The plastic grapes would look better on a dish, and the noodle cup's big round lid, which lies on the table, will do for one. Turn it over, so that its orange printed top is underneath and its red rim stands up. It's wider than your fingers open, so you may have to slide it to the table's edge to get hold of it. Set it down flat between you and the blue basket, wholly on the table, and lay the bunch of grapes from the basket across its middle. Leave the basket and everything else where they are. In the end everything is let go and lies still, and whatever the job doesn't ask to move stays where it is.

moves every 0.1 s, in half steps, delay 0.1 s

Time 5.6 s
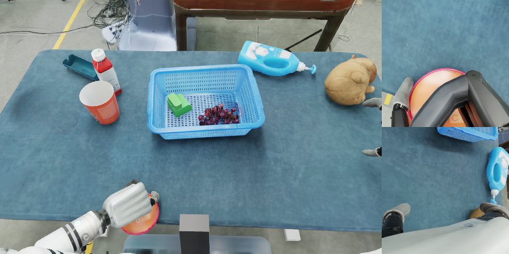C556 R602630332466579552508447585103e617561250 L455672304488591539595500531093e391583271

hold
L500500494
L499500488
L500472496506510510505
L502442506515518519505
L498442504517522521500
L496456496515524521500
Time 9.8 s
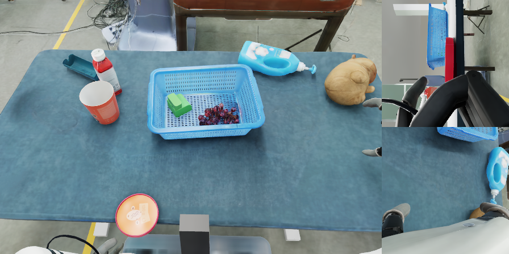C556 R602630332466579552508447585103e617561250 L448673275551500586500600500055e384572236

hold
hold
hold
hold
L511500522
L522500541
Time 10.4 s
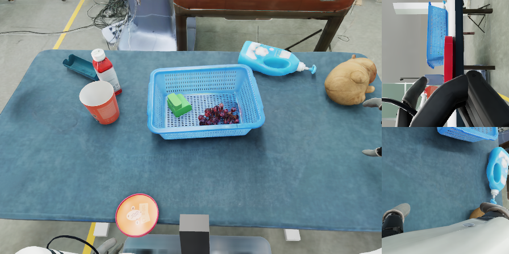C556 R602630332466579552508447585103e617561250 L448673276552500585500600501055e385573236

L526496551498494498495
L522498545496494496495
L511500529498496498500
L506500510500500500460
L504500500498500498460
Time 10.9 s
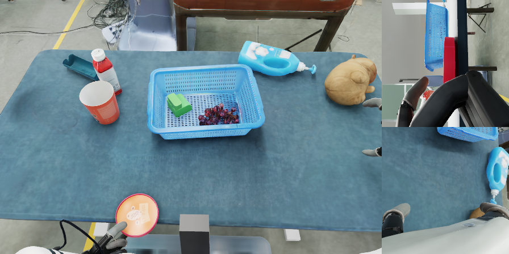C556 R602630332466579552508447585103e617561250 L452673285551500586500600500036e384576242

L502498500500500498481
L500500500500500500494
L498502498e500500506
L498502496
L498502498
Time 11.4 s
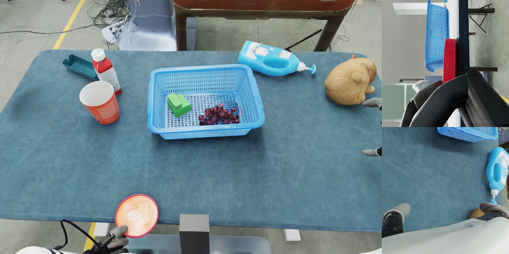C556 R602630332466579552508447585103e617561250 L453672286551499586500600501007e384575243

L498484500
L498466502
L498458504
L498458506
L502470508
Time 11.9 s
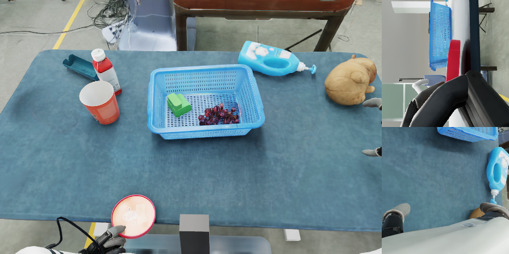C556 R602630332466579552508447585103e617561250 L453666285551501586500600499001e383571246

L500488506
L502496504
L504496504
L504496504
L504496504
L504496502
L504498502
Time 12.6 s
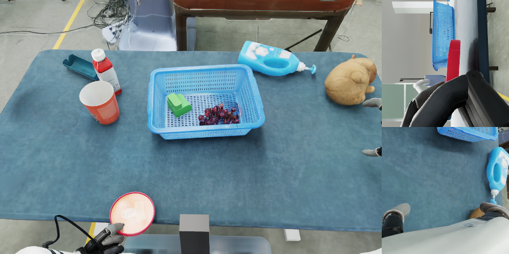C556 R602630332466579552508447585103e617561250 L452664286551500586500600500001e382568247

hold
hold
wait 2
L510492506490492490500
L519482511479482481500
L523478515477482477500
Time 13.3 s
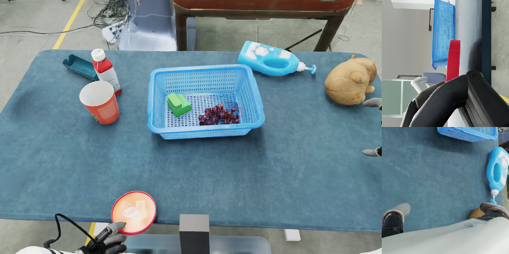C556 R602630332466579552508447585103e617561250 L454663287547502588505600495001e382568248

L523480515477482477500
L523480517477482477500
L525480515477482475500
L523480515477482475500
L523478515477482477500
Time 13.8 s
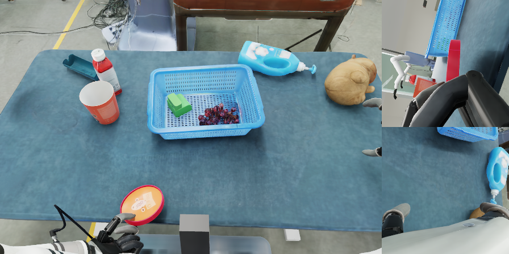C556 R602630332466579552508447585103e617561250 L460658291532514594529593476001e381565253

L523480515477482477500
L525480515477482477500
L523480515477482477500
L525480517477482475500
L525482517477480475500
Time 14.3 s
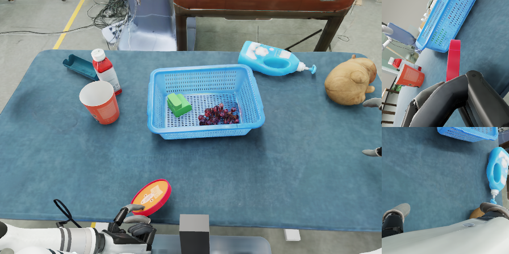C556 R602630332466579552508447585103e617561250 L466653295520529594553577465001e381565254

L523484515477480477500
L523486515477482477500
L521490517477482477500
L523490517477480477500e505524486
L523490515477480475500e505528484
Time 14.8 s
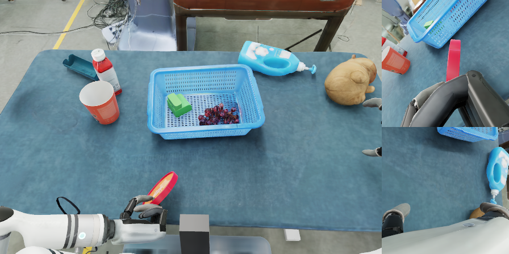C556 R602630332466579552508447585103e617561250 L472649298511547588575554462001e382568254

L523490515483484477500
L521494515477480477500
L523494515477480475500
L521496517477480475500
L521498517475480477500
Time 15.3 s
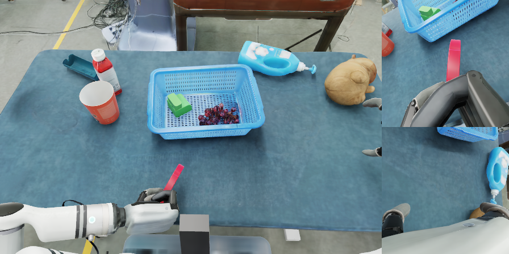C556 R602630332466579552508447585103e617561250 L479647302508562578590529467001e384575251

L521498515477480477500
L521500515477480475500
L521502515475480475500
L521502517477480475500
L521504515477480477500
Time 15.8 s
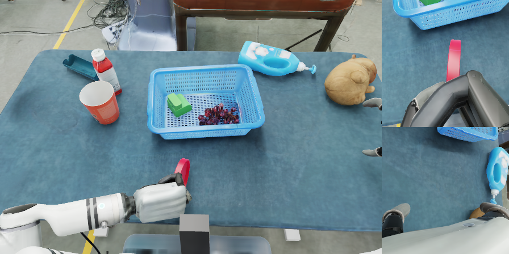C556 R602630332466579552508447585103e617561250 L484647306511576564598502481001e387583249

L521506515477480477500
L521506515477480475500e527540477
L519508515477478475500
L519506517479480477500
L521508517475480475500
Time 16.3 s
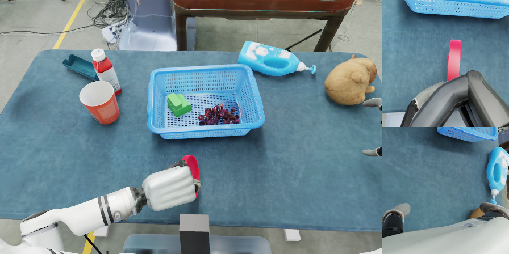C556 R602630332466579552508447585103e617561250 L490649309518585549598479501001e394593244

L521508517477480475500
L521508515477480477500
L519506515475478477500
L508504510485486487500
L506506510487488489500
